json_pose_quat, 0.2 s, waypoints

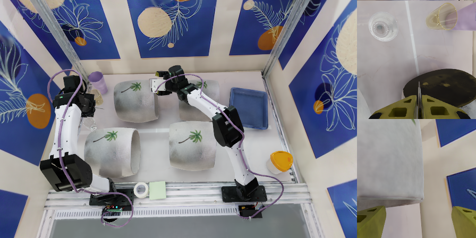R 529 92 204, 58 70 -41, 65 -9 76, 63. L 360 386 242, 49 17 -86, 87 -14 47, 3. Camera -153 -22 988, 50 1 -86, -2 -100 -2
{"right": {"position": [0.529, 0.092, 0.204], "rotation": [0.026, 0.502, 0.675, 0.541], "gripper": 0.063}, "left": {"position": [0.360, 0.386, 0.242], "rotation": [0.107, 0.713, 0.649, 0.245], "gripper": 0.003}}

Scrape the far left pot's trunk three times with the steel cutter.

{"right": {"position": [0.529, 0.093, 0.204], "rotation": [0.028, 0.503, 0.673, 0.541], "gripper": 0.064}, "left": {"position": [0.387, 0.373, 0.286], "rotation": [0.174, 0.722, 0.600, 0.296], "gripper": 0.000}}
